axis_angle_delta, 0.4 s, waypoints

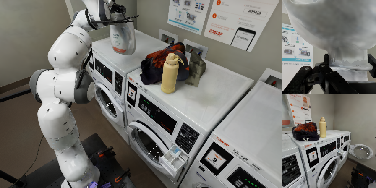R 626 430 399, 79 41 -45, -47 88 -3, 59. Camera 40 -434 663, 48 54 -69, 75 -66 0

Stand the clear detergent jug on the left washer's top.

position: 3.4 2.5 -9.8; rotation: 0.97 -0.26 0.04 2.7; gripper: 1.8
